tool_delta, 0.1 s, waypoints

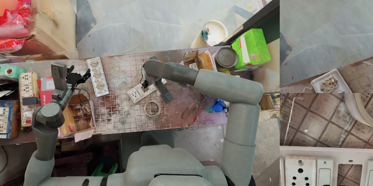R 60 869 134, -2 100 -8, -82 -6 -57, 11. L -271 732 183, 17 58 80, 98 0 -21, 70. Camera 927, 1 100 10, 100 -1 0

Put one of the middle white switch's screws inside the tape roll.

R487495502500500500499
